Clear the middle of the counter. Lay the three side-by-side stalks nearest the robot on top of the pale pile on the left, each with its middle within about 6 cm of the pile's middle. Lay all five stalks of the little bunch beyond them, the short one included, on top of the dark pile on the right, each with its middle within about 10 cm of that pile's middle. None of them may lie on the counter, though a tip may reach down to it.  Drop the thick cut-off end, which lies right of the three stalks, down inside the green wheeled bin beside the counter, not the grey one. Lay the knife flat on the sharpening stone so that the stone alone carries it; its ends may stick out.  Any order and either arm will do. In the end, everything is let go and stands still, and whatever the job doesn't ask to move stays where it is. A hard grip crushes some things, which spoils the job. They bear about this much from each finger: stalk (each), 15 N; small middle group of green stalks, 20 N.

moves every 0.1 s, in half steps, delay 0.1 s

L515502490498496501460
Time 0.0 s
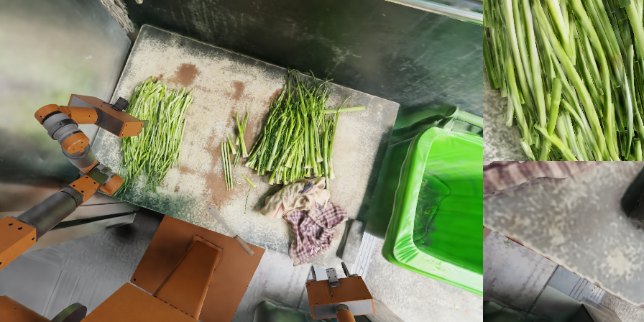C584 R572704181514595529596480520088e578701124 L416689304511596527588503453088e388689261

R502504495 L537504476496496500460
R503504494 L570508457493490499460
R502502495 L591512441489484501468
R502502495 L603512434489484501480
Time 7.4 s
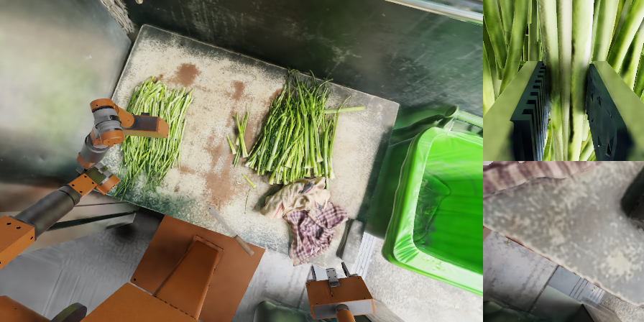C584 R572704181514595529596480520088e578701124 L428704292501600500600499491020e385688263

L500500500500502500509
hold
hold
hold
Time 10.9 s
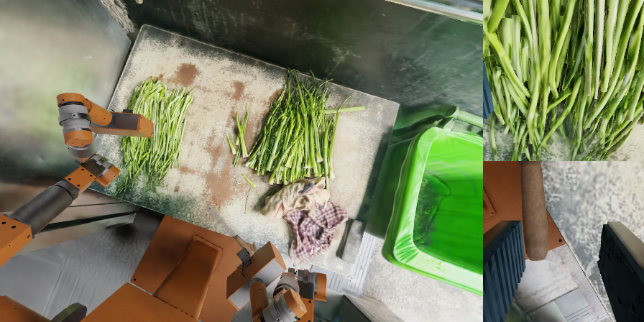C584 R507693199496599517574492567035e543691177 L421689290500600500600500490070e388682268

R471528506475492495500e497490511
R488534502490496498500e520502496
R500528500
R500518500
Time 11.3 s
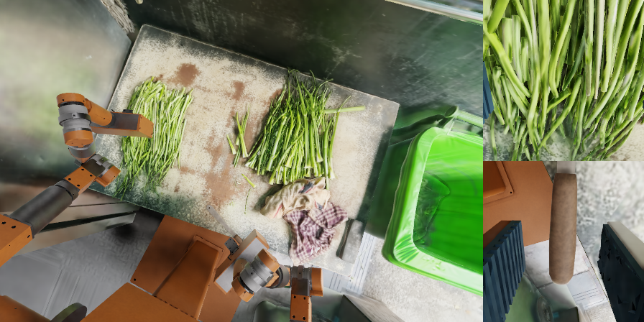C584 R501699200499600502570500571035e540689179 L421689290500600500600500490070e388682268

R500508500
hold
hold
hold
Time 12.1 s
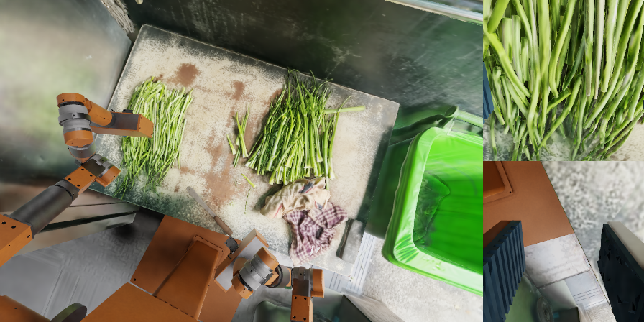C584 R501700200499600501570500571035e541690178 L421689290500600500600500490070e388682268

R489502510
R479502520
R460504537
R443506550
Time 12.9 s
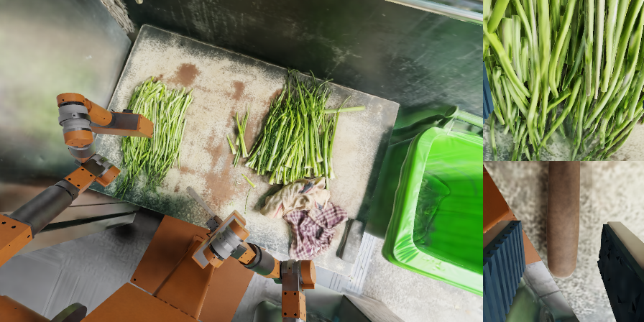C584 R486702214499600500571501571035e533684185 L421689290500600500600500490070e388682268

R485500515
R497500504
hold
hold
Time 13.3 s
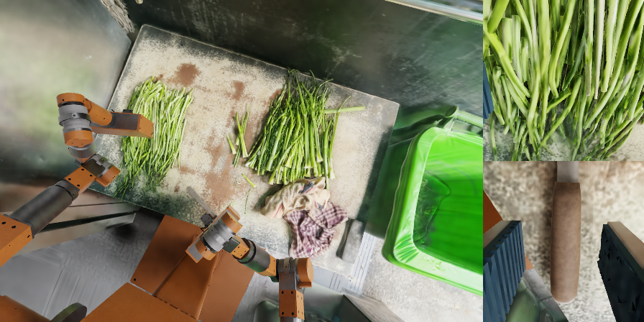C584 R483702217499600500571501570035e531683186 L421689290500600500600500490070e388682268

R498514501
R499528503
R501536502
R500540500
R499528498
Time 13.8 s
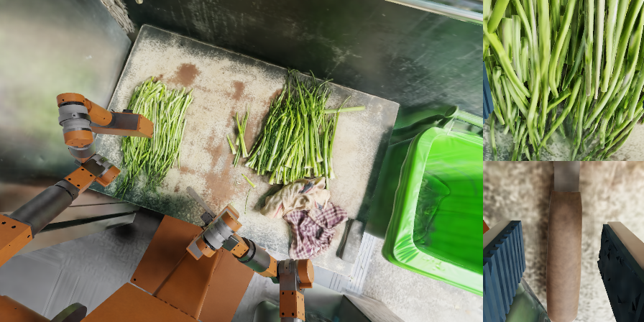C584 R482708218499600501571500571035e532684185 L421689290500600500600500490070e388682268

R501516497
R500508500500502500476
R500504500500502500476
R500500500500500500485
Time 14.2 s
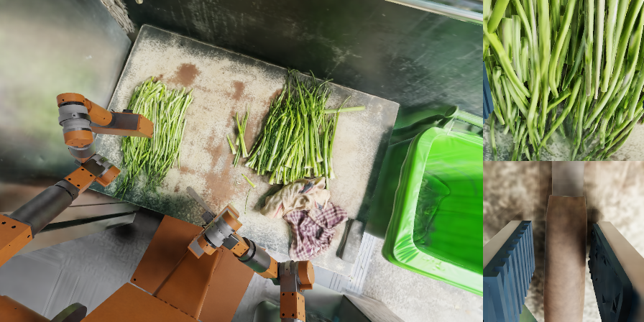C584 R482711218499600501571500570023e532686183 L421689290500600500600500490070e388682268

R500500500500500500492
R500500500500500500492
R500500500498500501492
R500490500
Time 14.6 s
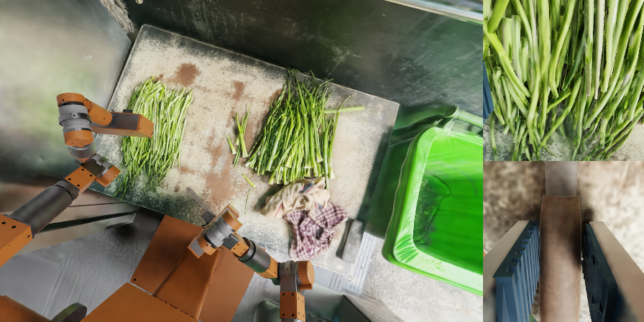C584 R482711218499600501571500570019e532686183 L421689290500600500600500490070e388682268

R500482500
R500466500
R500452500
R499460503e481486512
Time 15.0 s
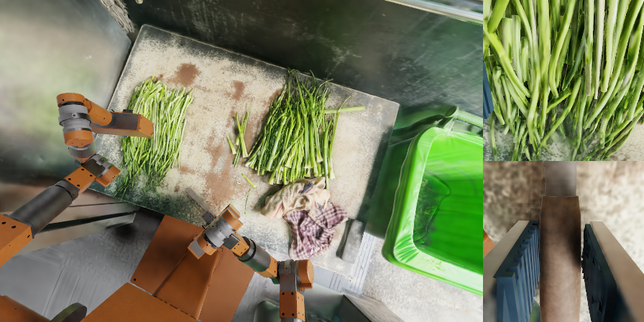C584 R483707217500600499572500570019e532685184 L421689290500600500600500490070e388682268

R499474503e482494505
R497488499
R498496501
hold
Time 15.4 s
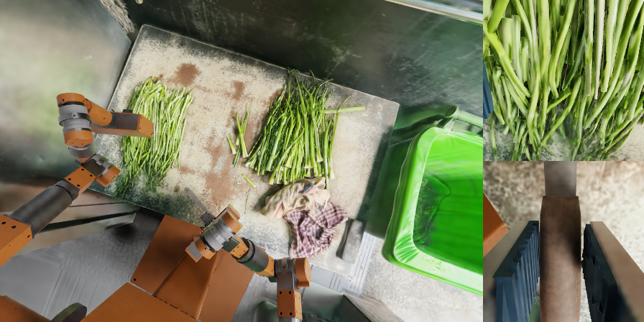C584 R483702217499600500572501570019e529683186 L421689290500600500600500490070e388682268

hold
R514488497508504503490
R527474495514510506490
R557456488524520512490
R579440483535528515490
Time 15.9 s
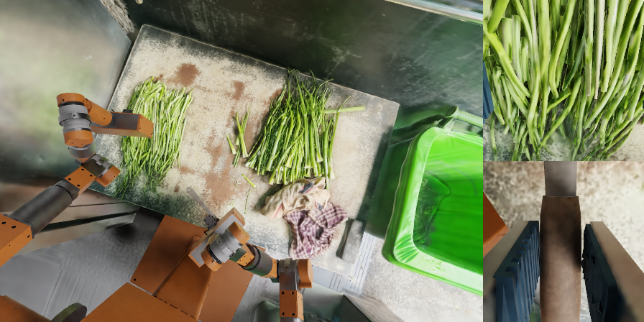C584 R487697217496600509575497566019e532684185 L421689290500600500600500490070e388682268

R602454478528534510490
R611470475517534507490
R619486474508536503490
R625498471503536501490
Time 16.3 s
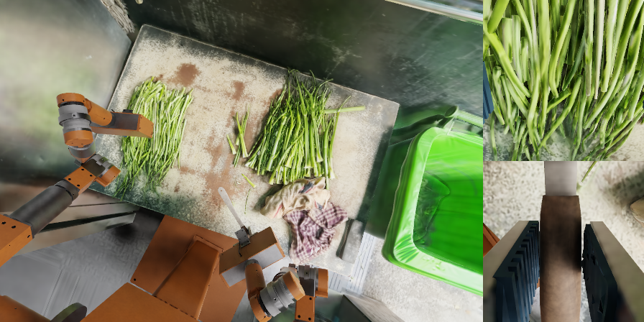C584 R509688212494596527589493545019e545687180 L421689290500600500600500490070e388682268

R625500471500534500490
R626500468499536498490
R626500470500536500490e599496452
R626502470500536500490e604494441
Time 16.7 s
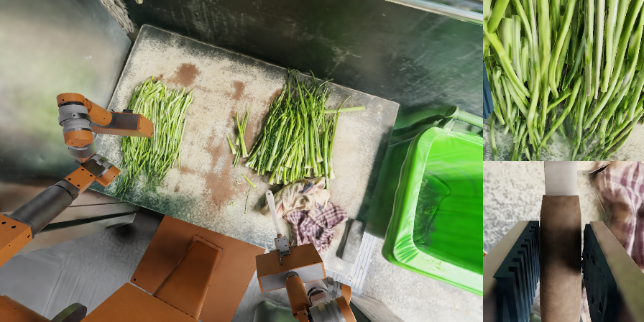C584 R535688206501596528598493521019e562688172 L421689290500600500600500490070e388682268

R630500468501536497490
R627500467501536497490
R626502468498536501490
R625504466496534502490
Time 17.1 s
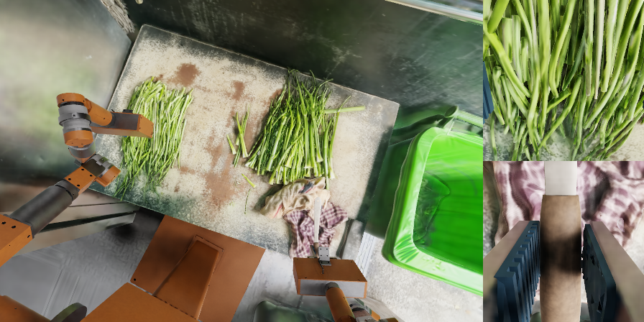C584 R561688199509596527600492494019e581687158 L421689290500600500600500490070e388682268

R616520466484534508490e572484422
R605534468474532516490e563480431
R581544473471526518490
R560552480471520518490
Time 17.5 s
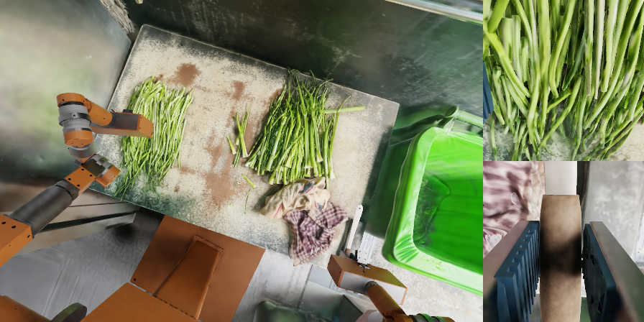C584 R585693193506599512596498471019e593685144 L421689290500600500600500490070e388682268

R531540490483510511490
R511524494493504504490
R504512498
R500504500
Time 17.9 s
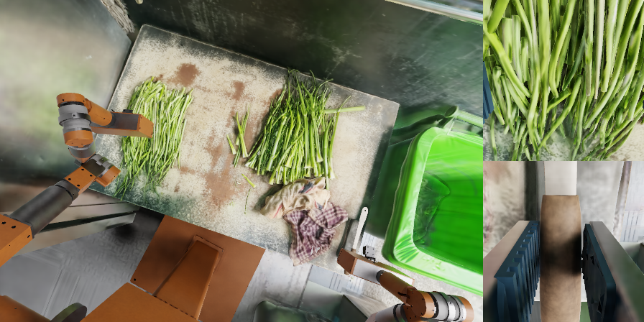C584 R590700192500600501594500465019e595685140 L421689290500600500600500490070e388682268

hold
Re506496495
R504506498
R509512495
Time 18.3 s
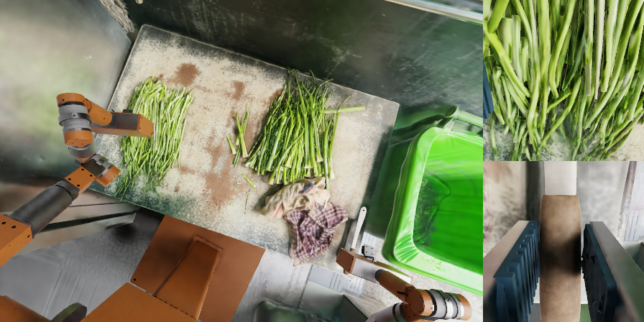C584 R590701192500600501594500466019e596685139 L421689290500600500600500490070e388682268

R508518498
R507522496
R503516496
R502510499
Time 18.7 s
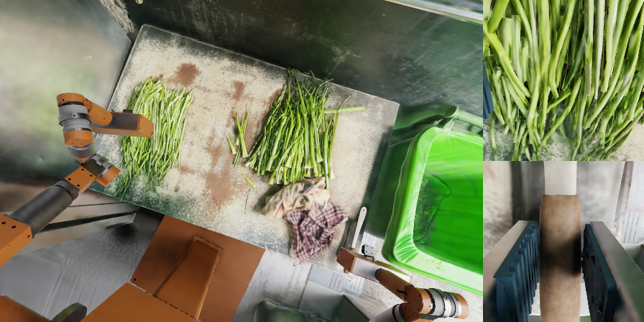C584 R592704191500600501594501465019e596686136 L421689290500600500600500490070e388682268

R500506500501500502520
R500502500501500502520
R500500500500500500513
hold
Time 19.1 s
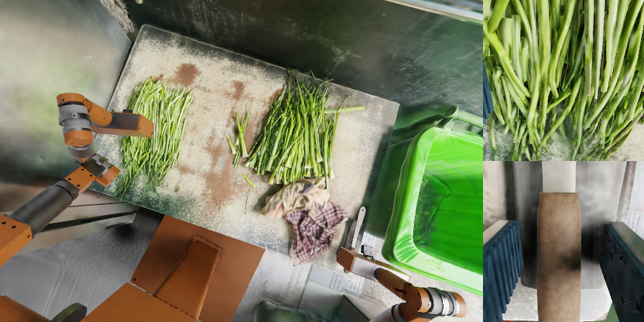C584 R592706191499600501594501465037e596686135 L421689290500600500600500490070e388682268

hold
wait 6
R498484501504500495500
R497468504508500494500
R479448525514500493500
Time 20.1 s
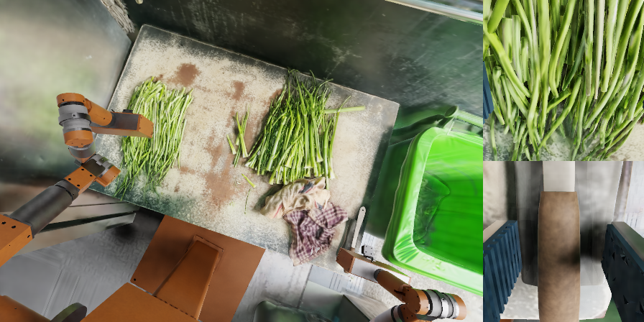C584 R592704191502600503594500465038e596686136 L421689290500600500600500490070e388682268

R460432544518498491500
R440426566517496493500
R428428578514496497500
R422436584514496497540
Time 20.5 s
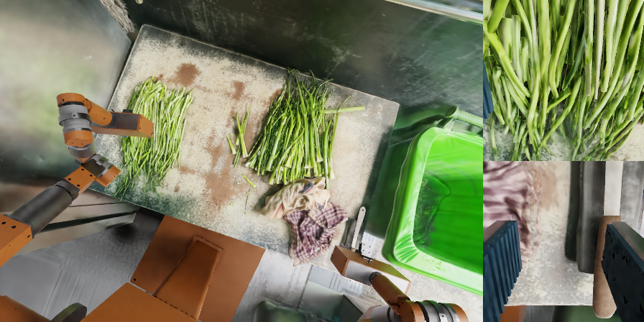C584 R582690200506599514594499466038e593682150 L421689290500600500600500490070e388682268

R419442583514494497540
R414462586512494501536
R411482589508496503524e447480575
R410494590505496502512e442484566
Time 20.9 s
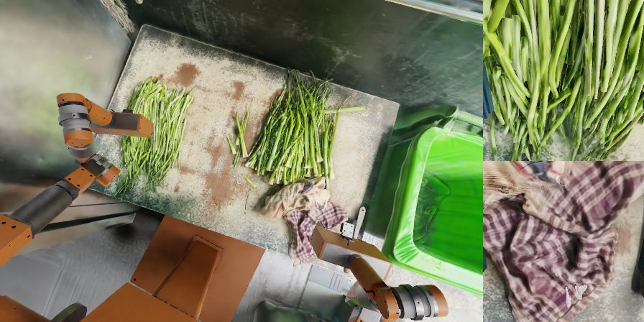C584 R565680218506597523595501469078e583676171 L421689290500600500600500490070e388682268

R410498590505496502500
R407498589505494502500
R407498589505494502500
R407498589504496503500
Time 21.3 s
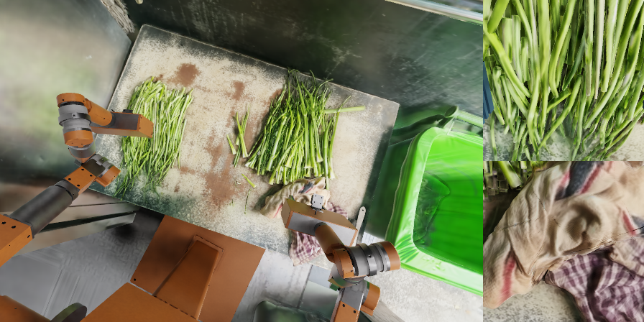C584 R547680238504596527596504472085e569673183 L421689290500600500600500490070e388682268

R409500589504496503500e411488549
R410508588e405490543
R404514584501494502500
R409530581496494500500
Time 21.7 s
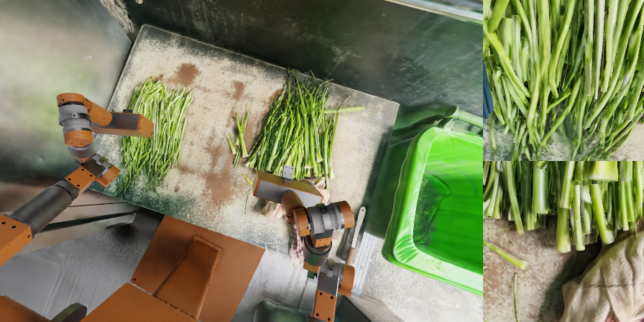C584 R528681257502596529596506473085e552670193 L421689290500600500600500490070e388682268

R416544580492496497500
R417550578489496497500e407472529
R415550579490496498500e399462528
R415550571491496500500
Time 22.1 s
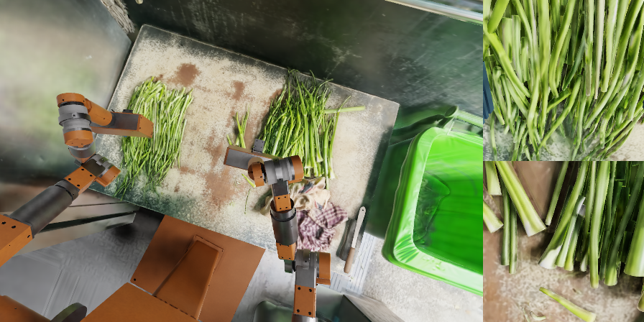C584 R511691275503597524597503475085e536664199 L421689290500600500600500490070e388682268

R427548563490496498500
R453544540495498498500
R474538516
R489528506
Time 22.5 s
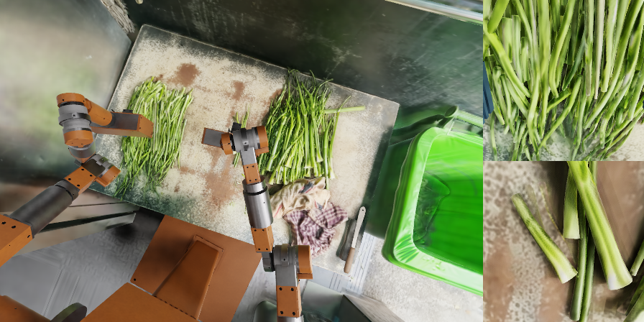C584 R497700287503598520597502477085e523655203 L421689290500600500600500490070e388682268

R497522499e484506495
R500512500e485502497
R495504498
hold
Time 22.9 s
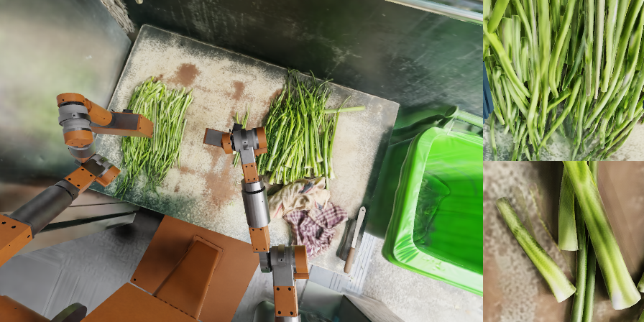C584 R498704287504598520597501477085e521656202 L421689290500600500600500490070e388682268

hold
hold
R501512502494500501500
R501526506488500502500
R502532504492500502500
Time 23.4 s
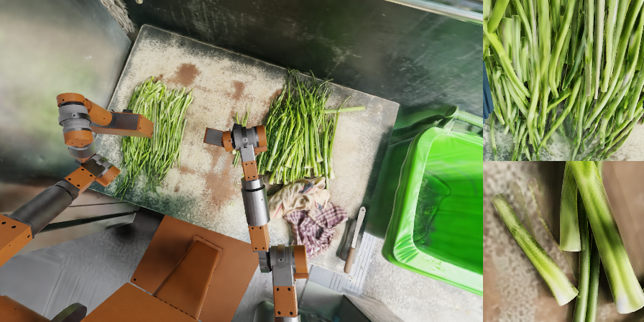C584 R499707287504599517597500476085e520655203 L421689290500600500600500490070e388682268

R487534498496498505500
R497526499
R499514498
R500506500500500500460
